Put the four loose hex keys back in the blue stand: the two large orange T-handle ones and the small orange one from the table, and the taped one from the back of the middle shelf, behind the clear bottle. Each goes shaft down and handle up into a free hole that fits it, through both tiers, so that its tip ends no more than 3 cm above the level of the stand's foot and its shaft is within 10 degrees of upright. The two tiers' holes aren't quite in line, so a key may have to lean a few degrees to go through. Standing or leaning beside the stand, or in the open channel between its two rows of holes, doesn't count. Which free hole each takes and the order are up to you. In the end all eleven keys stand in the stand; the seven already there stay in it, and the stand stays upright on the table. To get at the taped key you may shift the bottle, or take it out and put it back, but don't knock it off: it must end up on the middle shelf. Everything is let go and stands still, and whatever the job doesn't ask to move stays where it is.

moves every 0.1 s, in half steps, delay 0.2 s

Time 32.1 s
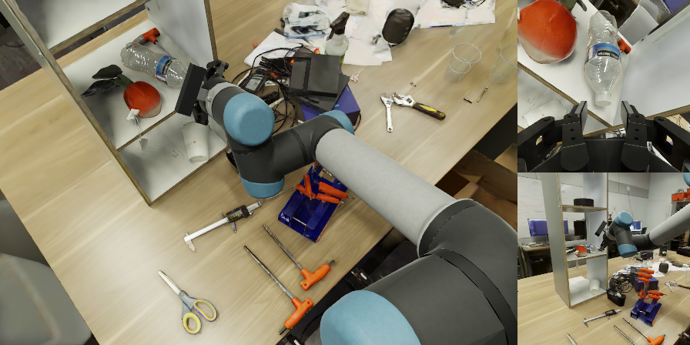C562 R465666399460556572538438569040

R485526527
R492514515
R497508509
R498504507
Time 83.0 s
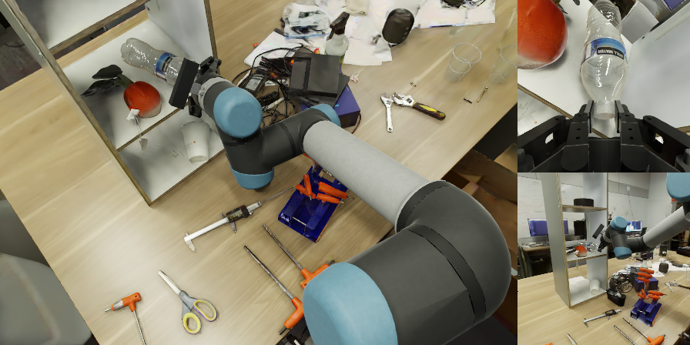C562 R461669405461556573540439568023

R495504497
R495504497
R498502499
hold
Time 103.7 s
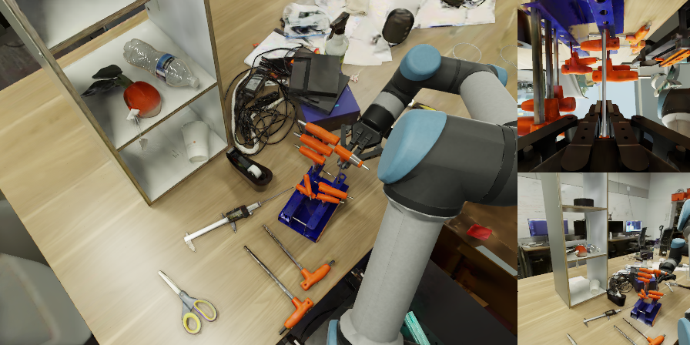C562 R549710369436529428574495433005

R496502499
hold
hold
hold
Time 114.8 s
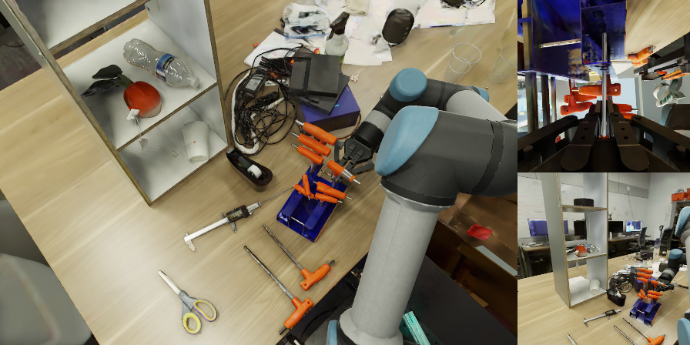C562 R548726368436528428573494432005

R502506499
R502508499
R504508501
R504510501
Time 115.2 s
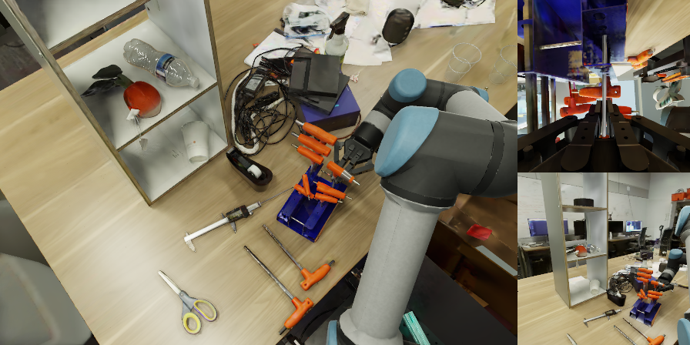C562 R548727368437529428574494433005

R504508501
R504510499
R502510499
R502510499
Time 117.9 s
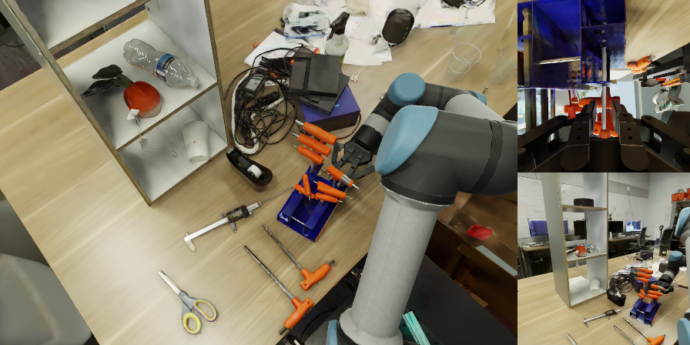C562 R548731368437529428574495433020

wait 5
R507496510
R516496518
R520494525
R526494530
R529492533
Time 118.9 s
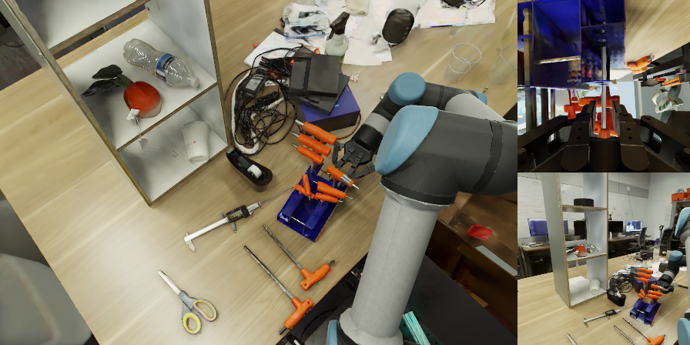C562 R549730369437530428574495433020

R531492534
R530492531
R539456526506496500510
R549418523515492502510
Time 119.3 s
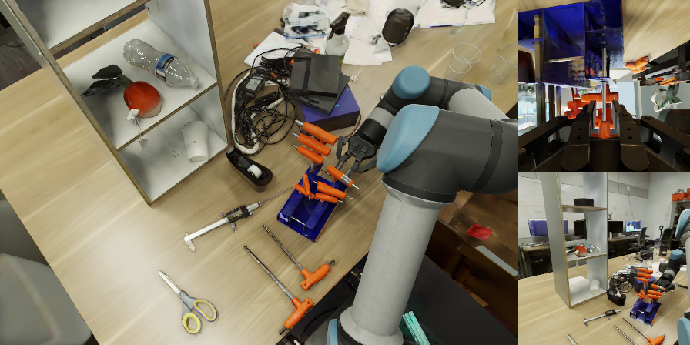C562 R552729372437530428574495433020

R563386521527486500510
R573362520538480501510
R559388516532482501500
R543420510523488501500
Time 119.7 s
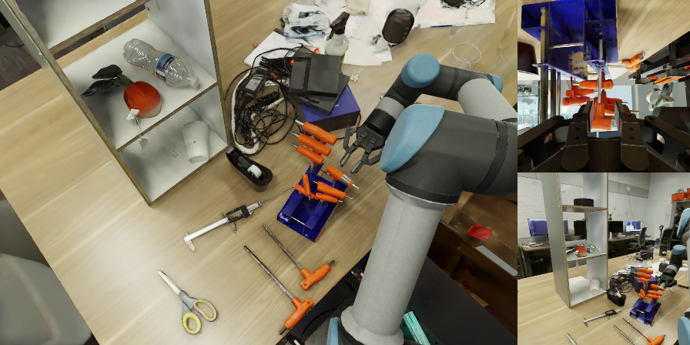C562 R557721375439533428576498435028

R525452507515492500500
R514476504508496500500
R507488502
R505494503
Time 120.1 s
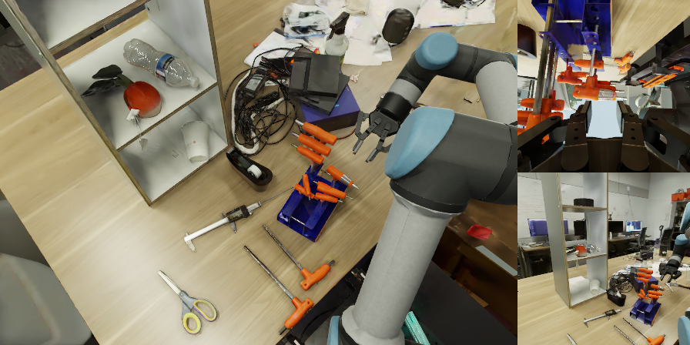C562 R563710376443541429580506440030

R502496501
hold
hold
hold
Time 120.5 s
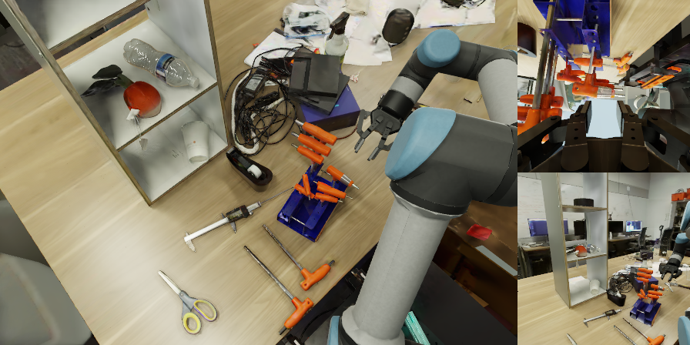C562 R563709377444542429580506441030

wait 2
R496498495502500499500
R485484479508494500500
R469468453519488501500
R451448421533478498500
R432436387546468499500
R421432355556460498500
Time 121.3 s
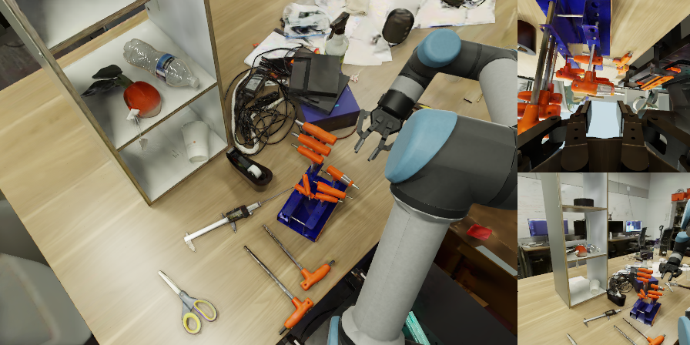C562 R562707375445545430581508442030

R414436327562454498500
R413450309566450497500
R419466301566450497500
R428484304561450496500
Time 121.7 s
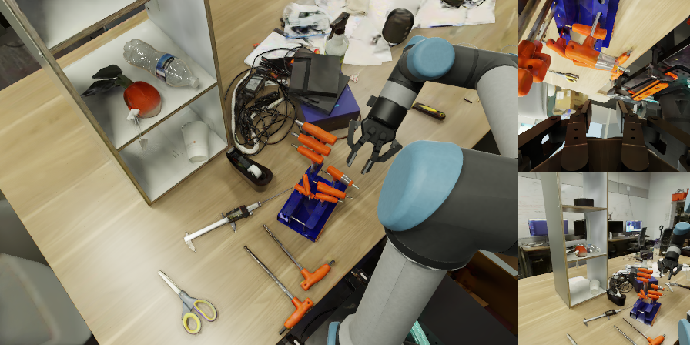C562 R554699359456561434589519458030

R441500319555454496500
R454512347547460496500
R467516385535470498500
R479514423523480499500
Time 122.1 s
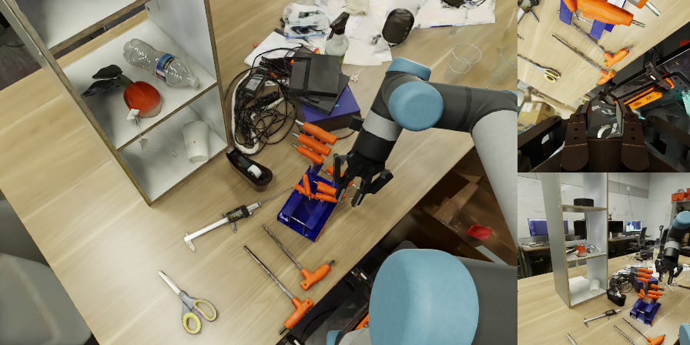C562 R545695337469578445595525482030

R488512453512488498500
R492508475506494500500
R496506487
R495504491
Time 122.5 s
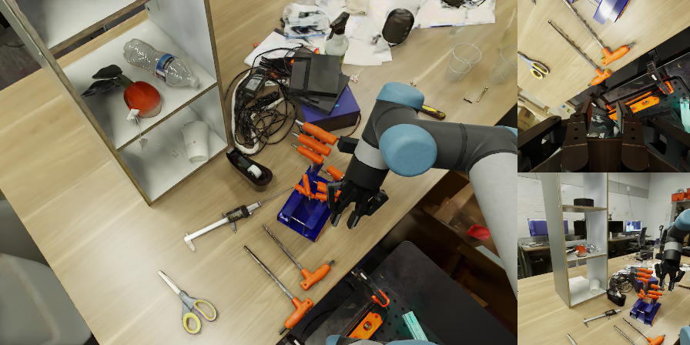C562 R542696326475584452596526495030

R496504493
R496504495
R497502497
hold
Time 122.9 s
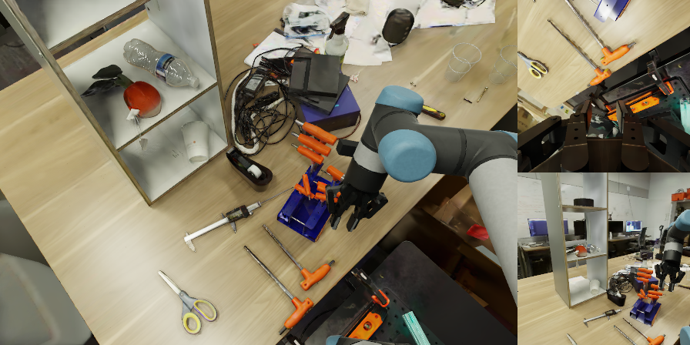C562 R542697325475584453596526496030

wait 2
R501502502
R497512505504496499500
R494528508508492500500
R489548512516488499500
R486566515523484499500
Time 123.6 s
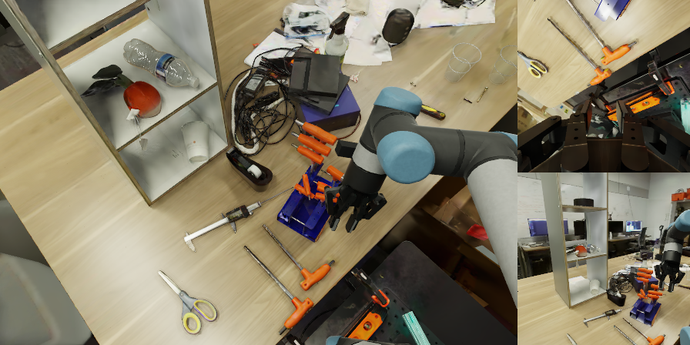C562 R541697325476585453597526497030

R480582517529480500500
R476594516535474500500
R471602515540470501500
R466606512544468501500
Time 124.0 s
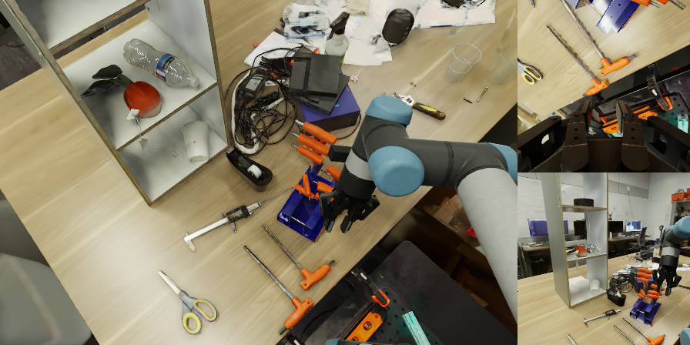C562 R540704326478588459596526505030

R462606507549466502500
R459604502551464501500
R457598496552462501500
R457588490552462501500
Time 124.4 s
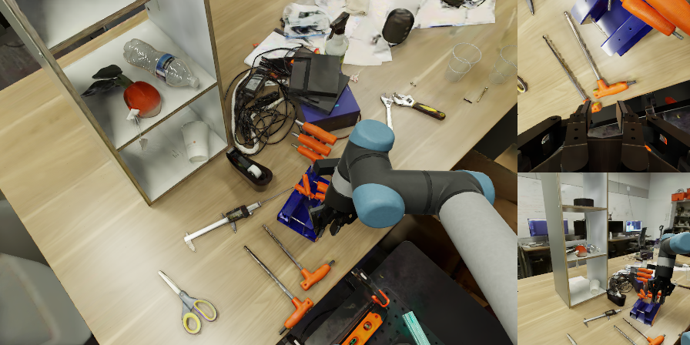C562 R536717328482594473595524522030

R457578484552462501500
R460566477551462501500
R462554470550464500500
R465544467546466501500
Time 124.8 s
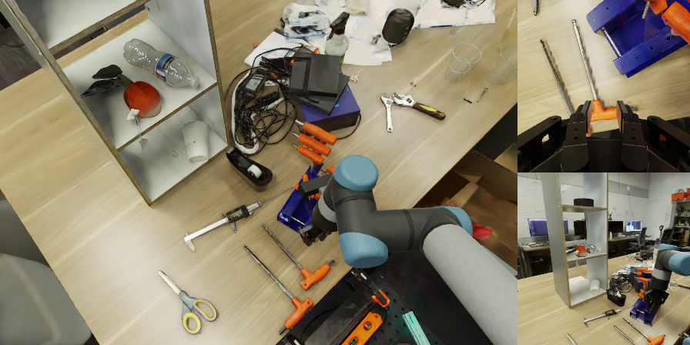C562 R530728327484598491589518541030

R468532464544468499500
R473524464540472501500
R478516467534476500500
R483510472527482500500
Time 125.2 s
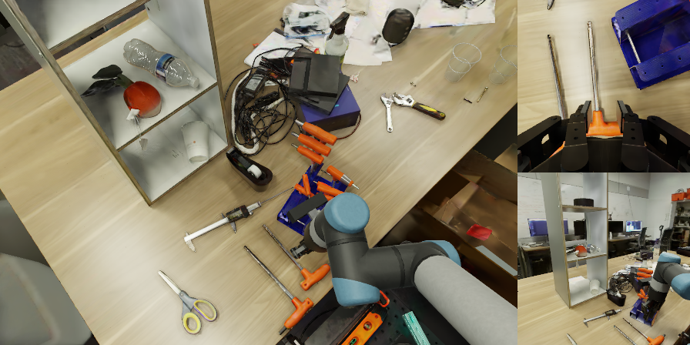C562 R526734323484598508582509556030

R489506478519486501500
R494502487513492500500
R498500492508496500500
hold
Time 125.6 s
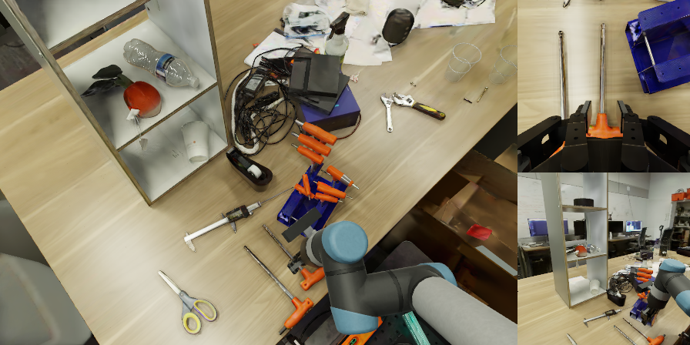C562 R523736320482597518577502564030

hold
hold
hold
hold
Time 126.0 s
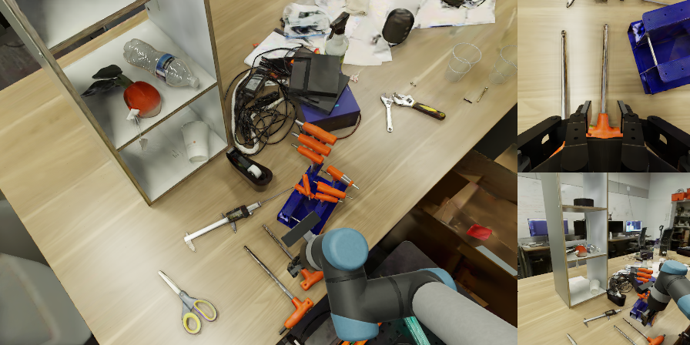C562 R523736319482596521576500565030

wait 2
R495506506
R487524519
R473550535498502501500
R459578550500504500500
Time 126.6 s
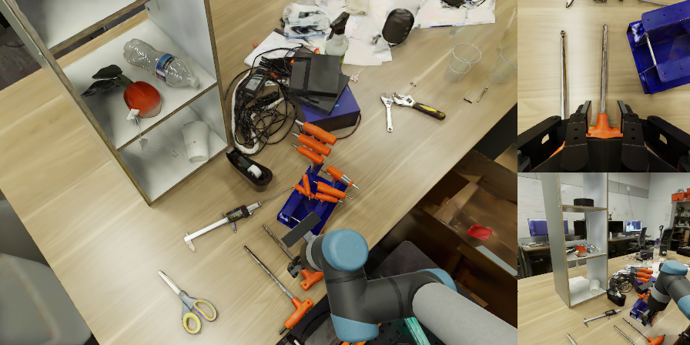C562 R523736319482596521576500565030

R449602553
R448612549500506500500
R455600537
R469574522
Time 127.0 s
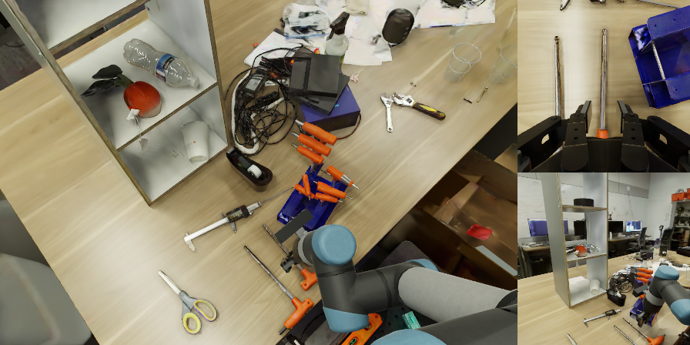C562 R519744324483596521577500564030

R481546512
R490526507
R495512504
R497506503
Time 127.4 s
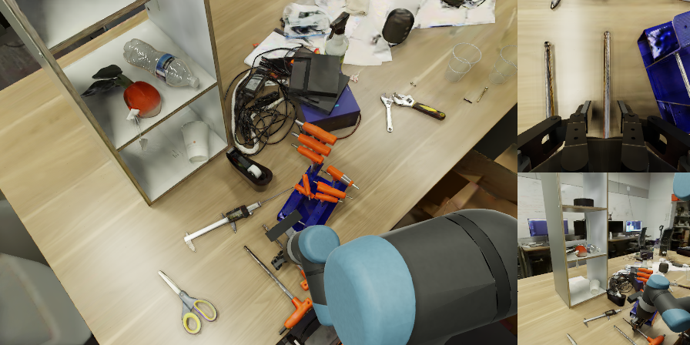C562 R515754327483596521578500562030

R499504502
hold
hold
hold
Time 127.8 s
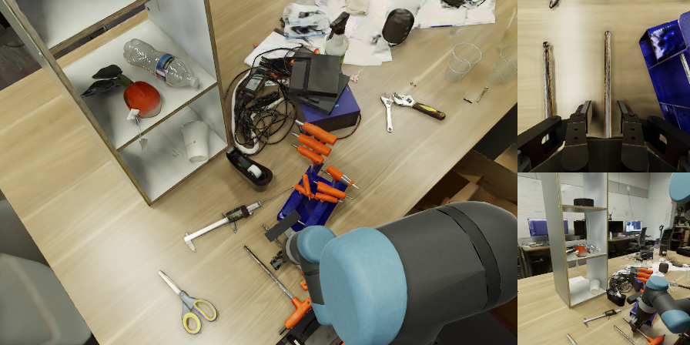C562 R514755327483596521578500562030

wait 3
R500498500
hold
R500496500500500500470
R500496500500500500470
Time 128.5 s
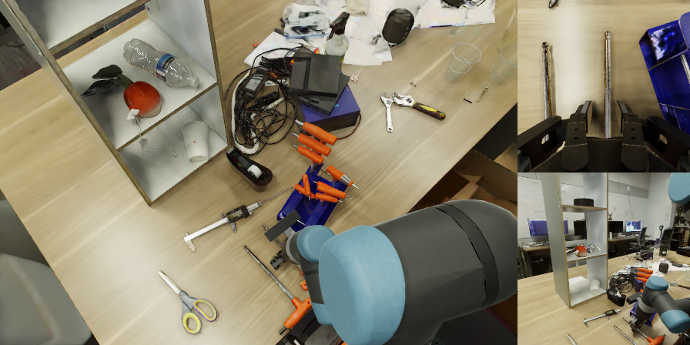C562 R514755328483596521578500562030

R500498500500500500470
hold
R500498500500500500480
R500500500500500500492
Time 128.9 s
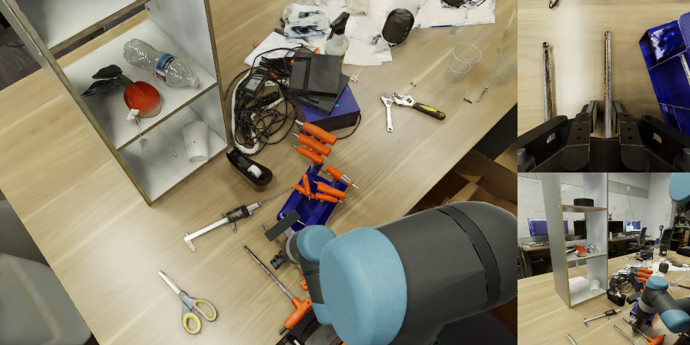C562 R514755328483596521578500562014

R500500500500500500491
R500500500500500500491
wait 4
R502452506494504500491
R505406511487508500491
R510364520479514500491
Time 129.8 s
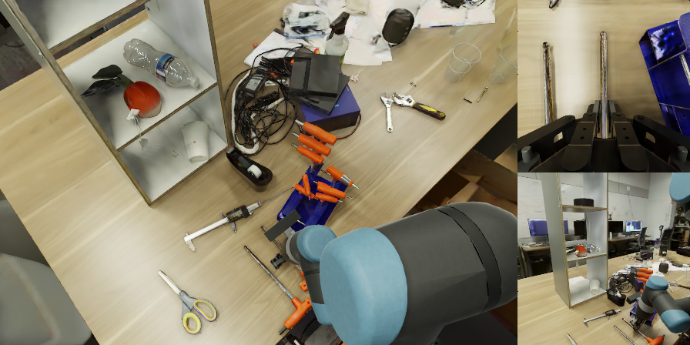C562 R514755328483596521578500562008

R516334526473520500491
R521318533468522499491
R518356526475518499491
R519352528473520500491
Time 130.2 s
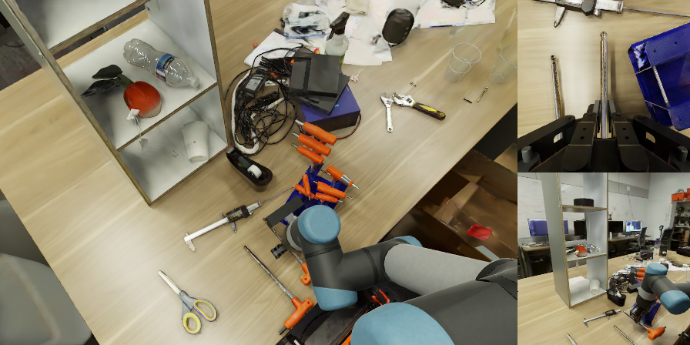C562 R515741330484598514581505558008

R522350531471520500491
R524336537468524499491
R525324542465524500491
R521362533473520500491
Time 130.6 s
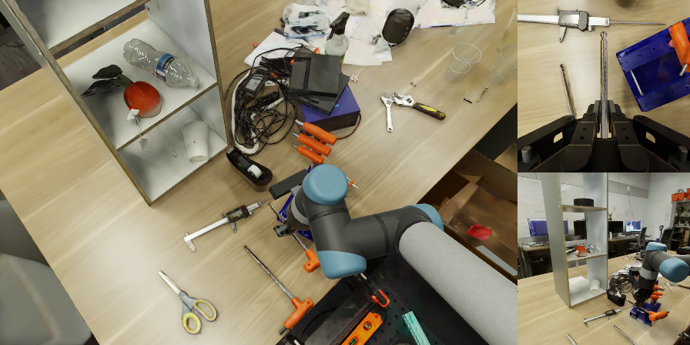C562 R517723334485599504586511551008

R523358535473520500491
R524352537471520500491
R525338542468522499491
R527326548466524500491
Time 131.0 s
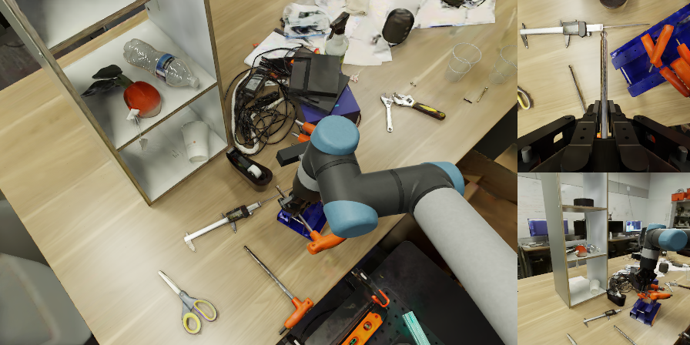C562 R520705338485599493590516541008

R522364537473520500491
R522362539471520500491
R517402528479514500491
R512432519485510500491
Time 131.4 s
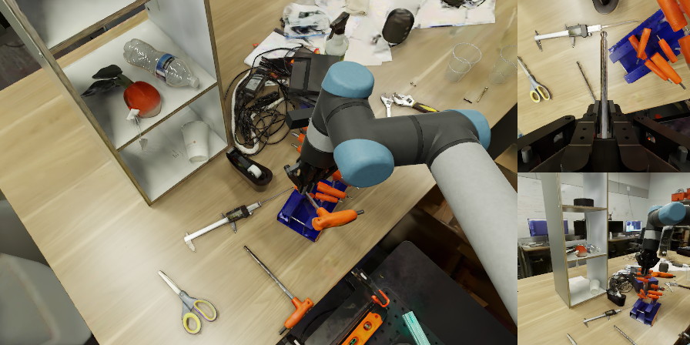C562 R523685344484597481593521531008

R508462512492506500491
R504482507496504499491
R502492506
R501498504
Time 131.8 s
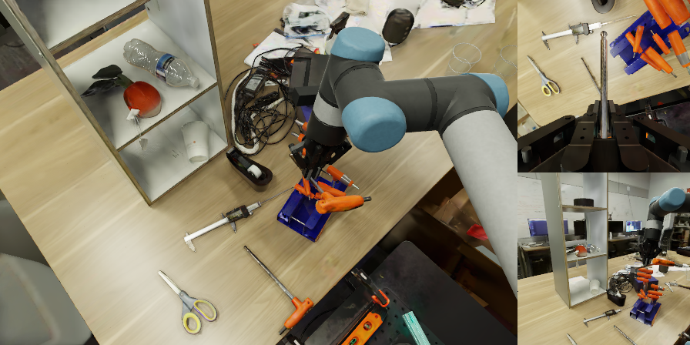C562 R524676346483596476594523525008

hold
hold
hold
hold
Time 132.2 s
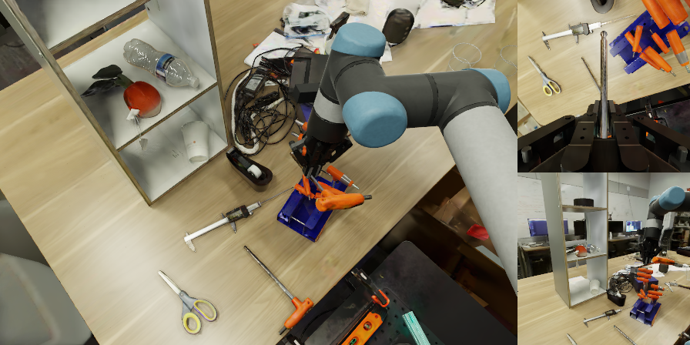C562 R524675347483595475594523524008

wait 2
R518502520498502499491
R568504572491506497491
R640508637482514495491
R721518692473520494491
R696518664476518497491
R741530668472520498491
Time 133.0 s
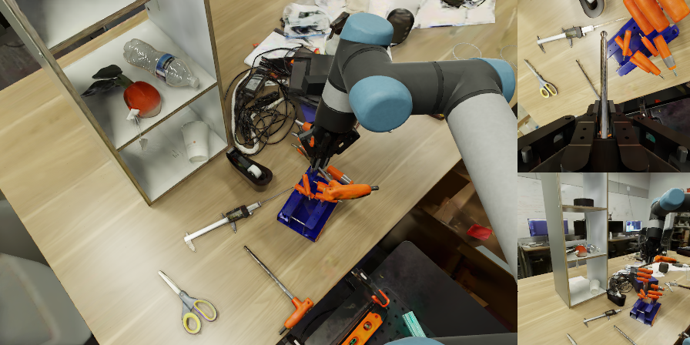C562 R531676354484595472595522520008

R681526617479514500491
R700534609477516501491
R674532585482512501491
R631524561486510502491
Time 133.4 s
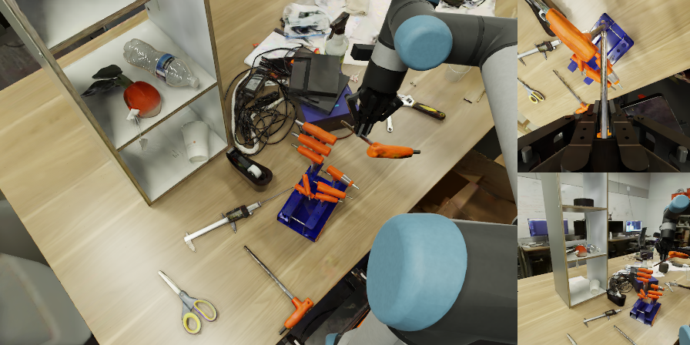C562 R557678375482591464597523510008

R586516537490506501491
R548508519494504502491
R523504508
R511502503
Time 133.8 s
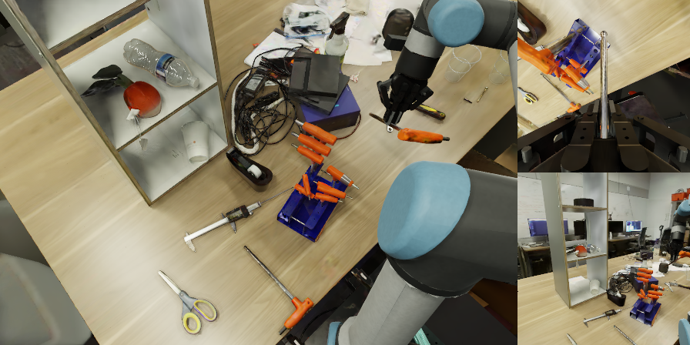C562 R574682383480589459597524504008

R504500501
hold
hold
hold
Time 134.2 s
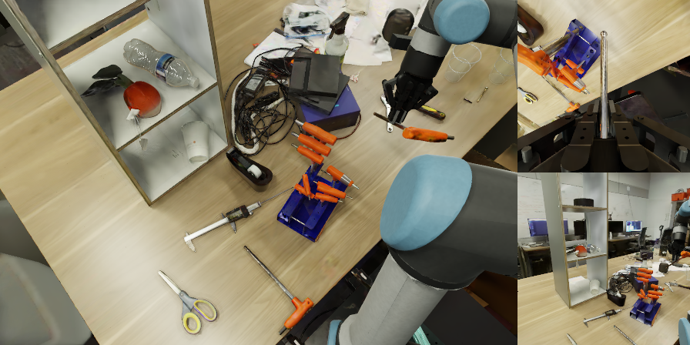C562 R576682384480588458597524503008

R491510497494504502491
R472540490478516504491
R441576478452536508491
R410612466424554510491
R384634456398570508491
R370638449379578501491
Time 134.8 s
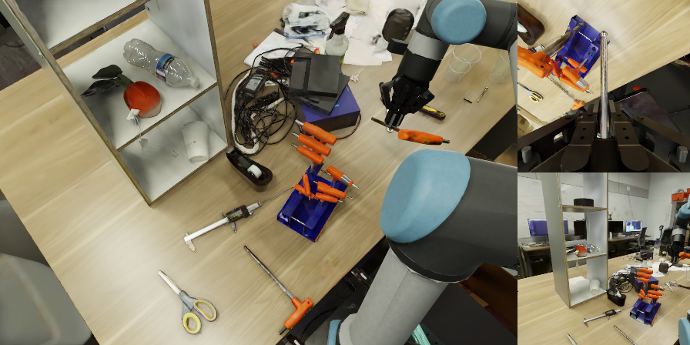C562 R574686382475584452596526495008

R368630450373576494491
R380608457378566489491
R407580468400550488491
R435552480433532491491
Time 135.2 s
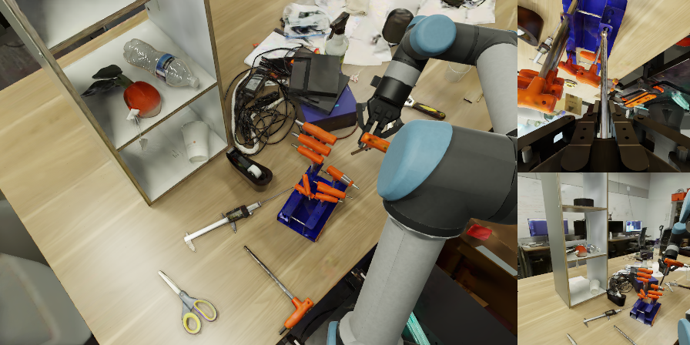C562 R560702377455555430588516456008

R461530489458518494491
R477516494478508496491
R487508498489504499491
R491504498
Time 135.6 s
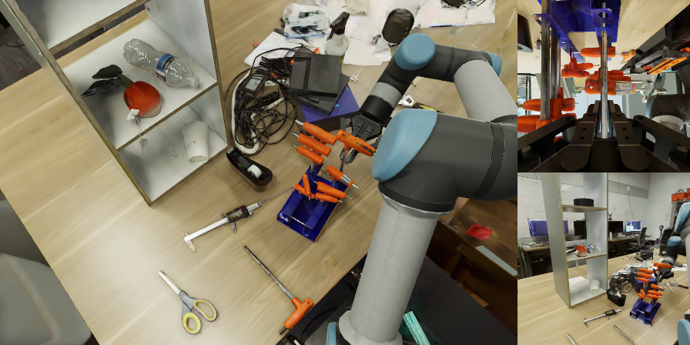C562 R551710374444533424580495440008

R494502500
R494500500
R496500499
hold
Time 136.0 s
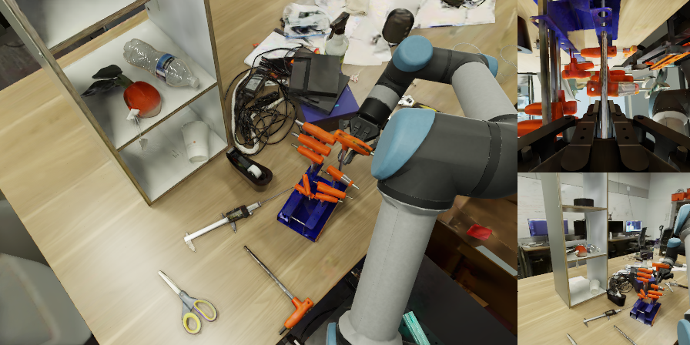C562 R550711373443530423579493439008

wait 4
R509502503498500507491
R514504506494500516491
R514504506494500516491
R519504509491500519491
